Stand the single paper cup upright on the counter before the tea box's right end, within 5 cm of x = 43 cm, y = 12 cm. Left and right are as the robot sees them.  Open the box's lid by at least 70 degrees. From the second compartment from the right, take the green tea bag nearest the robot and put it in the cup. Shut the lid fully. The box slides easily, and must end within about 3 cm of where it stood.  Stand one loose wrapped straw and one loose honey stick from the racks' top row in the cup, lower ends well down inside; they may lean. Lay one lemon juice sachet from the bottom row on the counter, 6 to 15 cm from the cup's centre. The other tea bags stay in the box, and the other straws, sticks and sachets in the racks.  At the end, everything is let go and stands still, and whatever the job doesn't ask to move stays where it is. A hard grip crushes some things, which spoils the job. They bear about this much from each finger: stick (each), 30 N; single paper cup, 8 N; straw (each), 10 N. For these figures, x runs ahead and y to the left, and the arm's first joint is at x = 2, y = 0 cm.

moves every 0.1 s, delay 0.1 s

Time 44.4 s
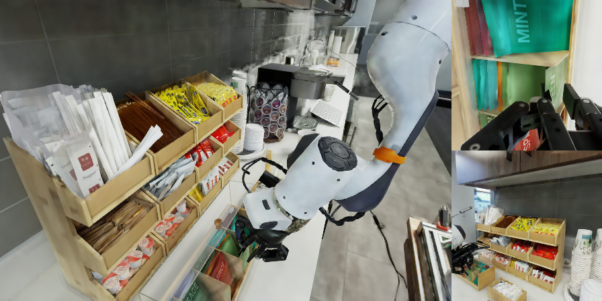C528 R515627353465592519582540459022e614489365

R504507497
R504507496
R504506496
R503504497
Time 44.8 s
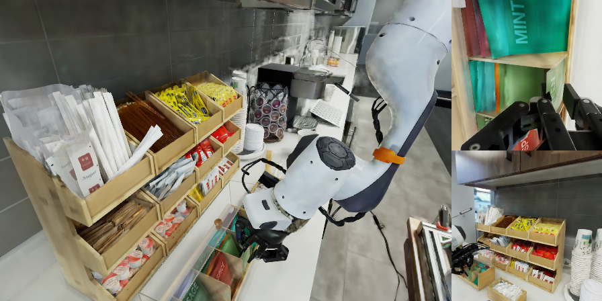C528 R515628353466592517582538458022e613489366

R502502499
hold
hold
hold
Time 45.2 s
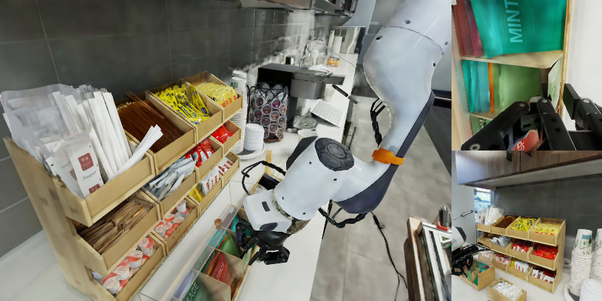C528 R516629352466593516583537458022e613490367

hold
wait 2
R500499501501500500479
R500499501501500500479
R500499501501500500482
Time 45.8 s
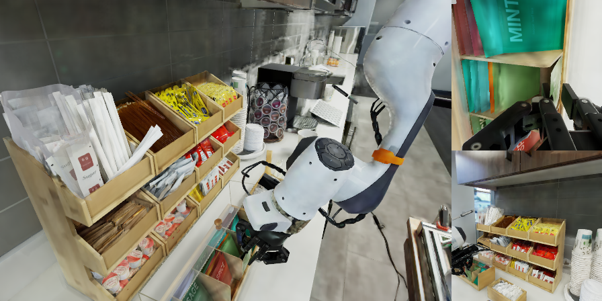C528 R516629352466593516583537458014e613490367

R500499501501500500491
hold
hold
hold
